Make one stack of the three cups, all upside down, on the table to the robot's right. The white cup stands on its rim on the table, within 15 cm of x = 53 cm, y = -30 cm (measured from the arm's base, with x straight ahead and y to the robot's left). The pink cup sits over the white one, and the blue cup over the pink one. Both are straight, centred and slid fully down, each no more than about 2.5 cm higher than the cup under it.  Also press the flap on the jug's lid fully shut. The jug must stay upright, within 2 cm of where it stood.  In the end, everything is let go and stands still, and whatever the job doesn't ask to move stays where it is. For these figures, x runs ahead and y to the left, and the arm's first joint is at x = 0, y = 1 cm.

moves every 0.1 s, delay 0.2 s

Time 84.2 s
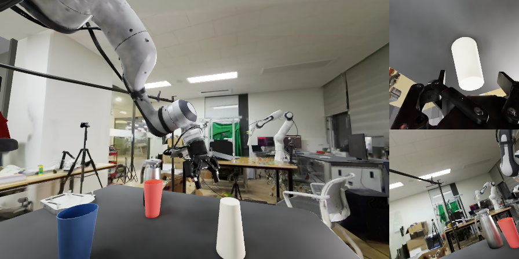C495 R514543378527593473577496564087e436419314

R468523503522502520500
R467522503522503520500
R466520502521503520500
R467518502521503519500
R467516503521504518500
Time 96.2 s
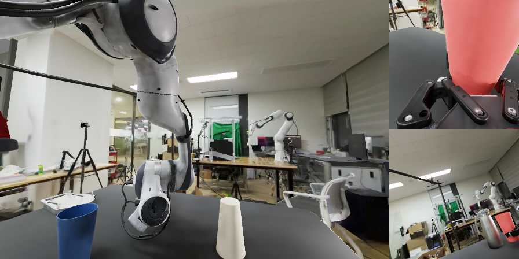C495 R451567423469526592595500532066e467441316

R510483490491491495490
R516475485487487493490
R520469482485485491490
R525469479483485490490
R525473475482485489490
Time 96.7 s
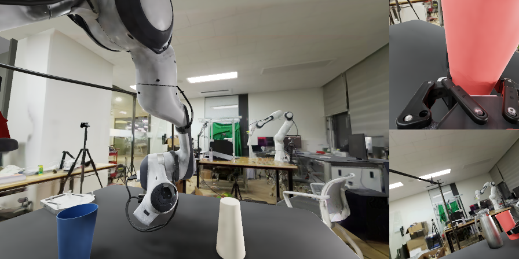C495 R454564421465535587593499538066e465437315

R525478473481485488490
R524482473480486488490
R524485473480487487490
R525486473480488487490
R525488473479488486490
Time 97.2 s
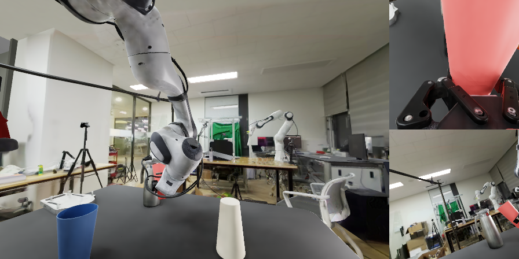C495 R467553413459561568584496554066e456423308

R526489472479489485490
R527491472479490484490
R527491472479491484490
R528492471478492483490
R529492471478492483490
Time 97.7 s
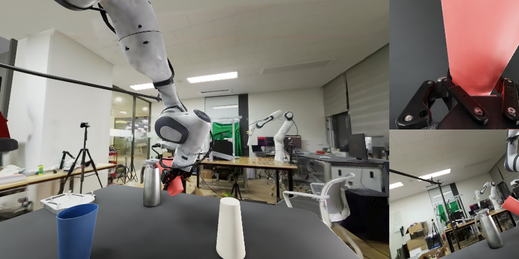C495 R478548405465581547577496564066e449417305

R529491472477493482490
R529490473477493482490
R529489475477494483490
R530488476477495483490
R532488476476495483490
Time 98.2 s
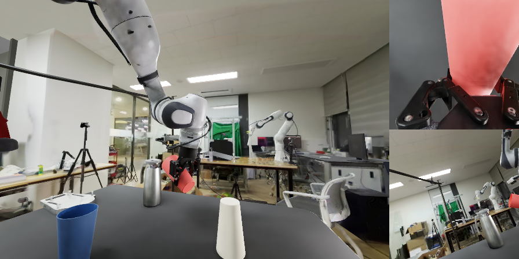C495 R489543396484596522571496570066e442414303

R533487476476496482490
R534486477476496481490
R535485477475497480490
R535484477475498479490
R536483478475498479490
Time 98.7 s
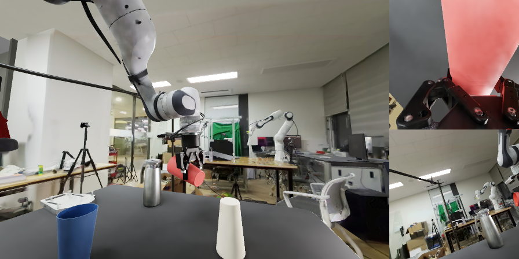C495 R499536389505600497568499574066e438413304

R537484480475498478490
R538484481475498478490
R538485482475499477490
R537484483475499477490
R537483484475499476490
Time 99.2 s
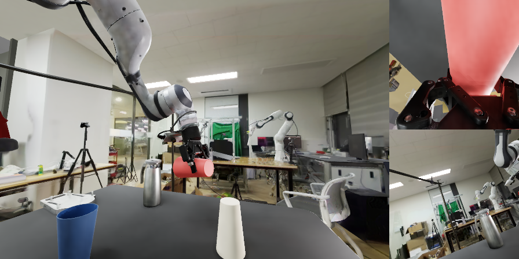C495 R508528381528592473567501574066e434414306

R536481485475499476490
R535479486475499475490
R534478488475500475490
R533478489475500474490
R532477491475499474490
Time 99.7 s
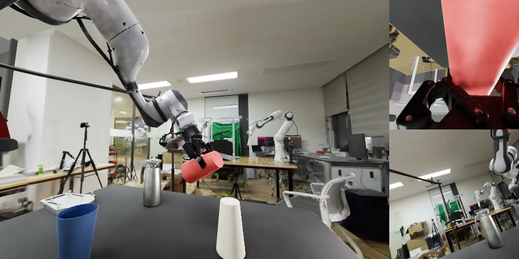C495 R517521373550571450568503573066e431419314

R531478492475499474490
R529477493475499474490
R527478494475499474490
R525478495475499473490
R520482500481499479490
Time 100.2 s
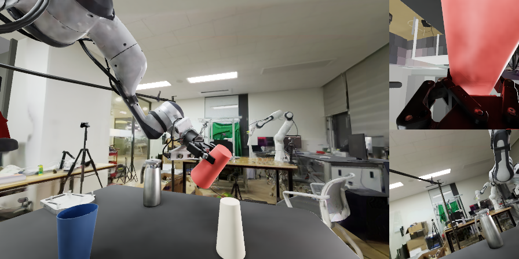C495 R524516368563544436570503572066e428425322

R518484502481498479490
R517482502480498479490
R515483503483498481490
R514485504481498480490
R513486505479498477490
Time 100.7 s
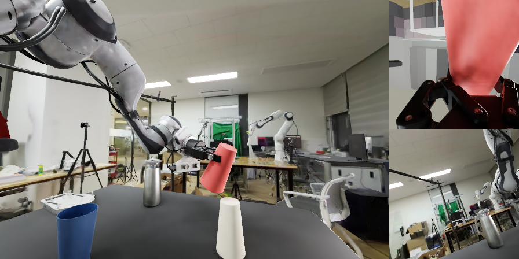C495 R528514364569518430571502571066e425435330

R512489506478498476490
R510493508478498476490
R509494510480497478490
R507492513485497483490
R505489515489497488490
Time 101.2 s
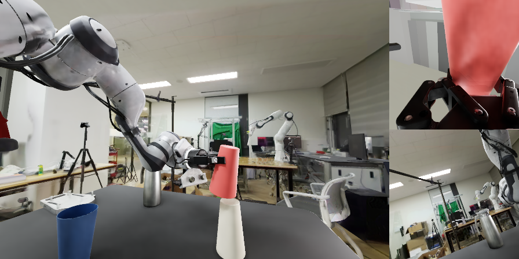C495 R531514361570491429572501570066e423446337

R504486515492498492490
R503484514494498493490
R503484513494498494490
R503486512494498495490
R502491510494498496490
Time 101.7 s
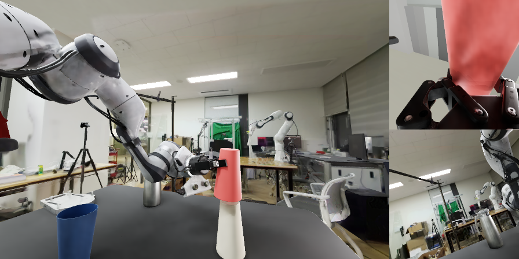C495 R532515362569481430571500570066e422453340

R501495507495499498490
R500498504496500499490
hold
hold
hold
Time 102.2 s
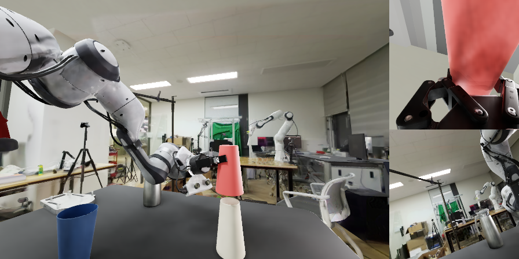C495 R532512364569474433570500572066e422456341

hold
hold
hold
hold
R500506496
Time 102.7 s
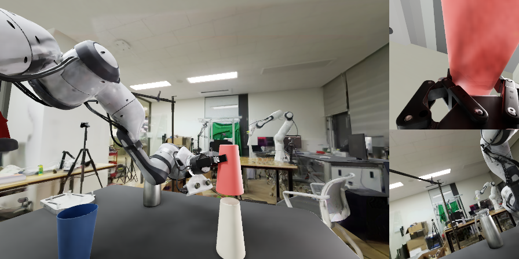C495 R533512365569473433570501571066e422457342

R500511494
R500522493
R500533492502500501490
R500547492
R500556493504500502490
R501547494505500501490
R502548496505501501490
R503549497506501501490
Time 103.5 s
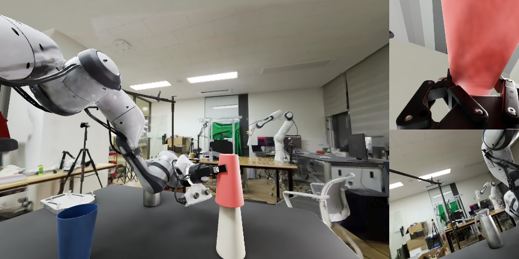C495 R532521363570472434569503572066e422462343

R503542497506501501490
R503542497506501501490
R502540497506501501490
R501539497507502501490
R501537497507502501490
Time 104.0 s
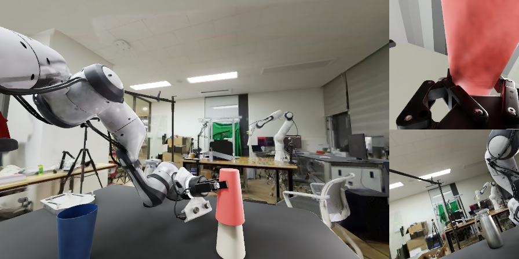C495 R532534363570472435569504572066e424471345

R501533497507502501490
R501529496506501500490
R501526495506501500490
R500522495506502500490
R500522495506502501490
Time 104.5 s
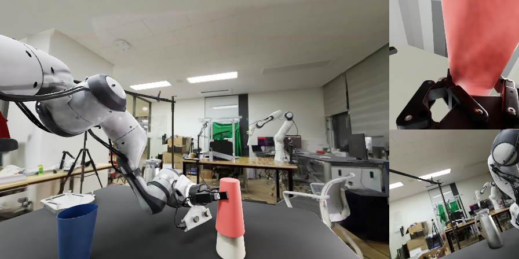C495 R533540364571473435569504572066e425476345

R500522495506502501490
R500522494506502501490
R500521494506502501490
R500520494506502500490
R499517494506502500490
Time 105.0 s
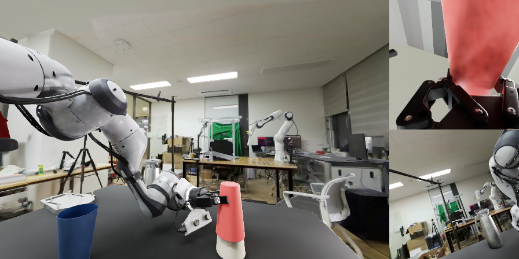C495 R533543364571473435569504573066e426479345

R499516494506502500490
R499515493506502500490
R499514493505502501490
R499514493505502501490
R500511495504502501490
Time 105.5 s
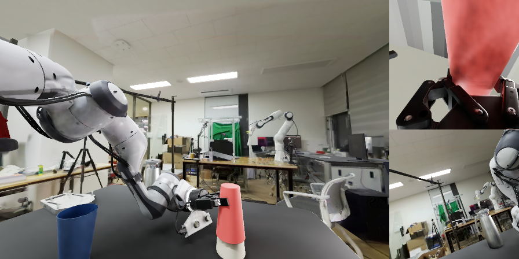C495 R533545364571474434569503573066e427480345

R500508497503501500490
R500504499
hold
hold
hold
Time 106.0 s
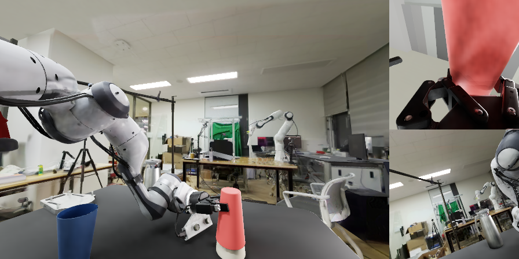C495 R533548362570477432570500571066e428481345

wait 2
R500500500500500500521
R500500500500500500521
R500500500500500500521
R500500500500500500514
R500500500500500500506
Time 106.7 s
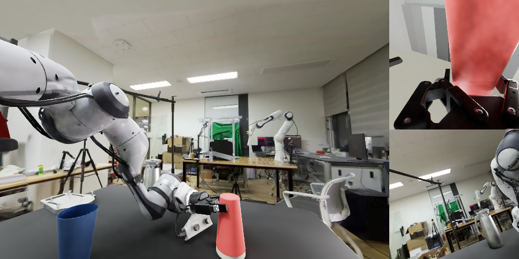C495 R533548362570477432570500571077e428481345

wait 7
R500495500
R500491500
R500482500
R500474500
R496466503495499506500
R491462505490499511500
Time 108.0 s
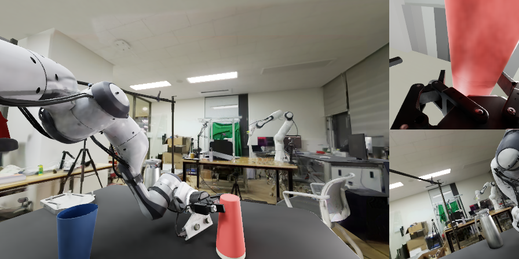C495 R533547362569477432570500571087e427480345

R484461508484498516500
R479463510482496519500
R473468510480495521500
R469473509479495522500
R464479507479495522500
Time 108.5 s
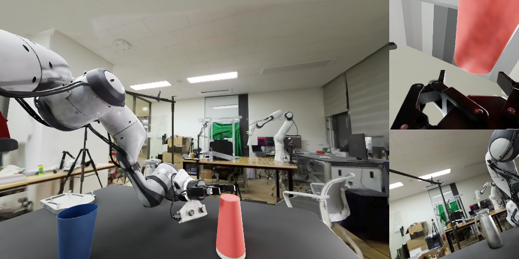C495 R529537366572478434570516570087e424471344

R462483506479495522500
R459487504478495523500
R457489504478495523500
R455492503477496523500
R454493503477496522500
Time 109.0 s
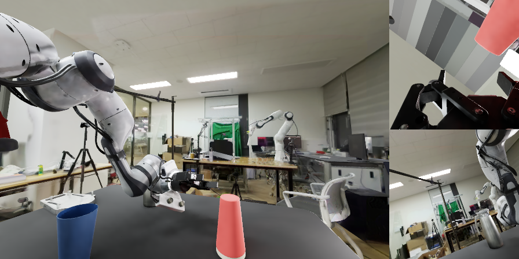C495 R514533371579484441558551564087e415458342

R467492500483496516500
R466493498483497515500
R464495497482497516500
R469494497484498513500
R464495497483498514500
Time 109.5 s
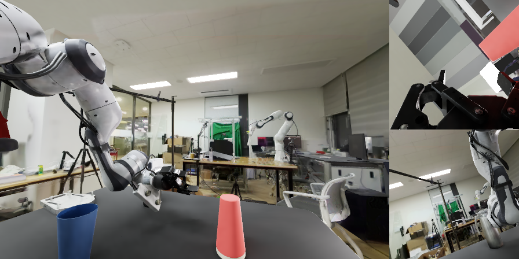C495 R499535373584491446542574553087e410451339

R459497496482499515500
R464497494484499513500
R460498494484499514500
R458499494483499515500
R463498493484500513500
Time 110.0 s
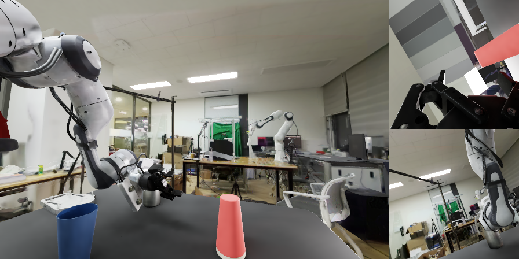C495 R488538375586495449529586541087e407448337

R461499493484500513500
R459500493483500514500
R463500494484499513500
R461500495483499513500
R458501495482499514500
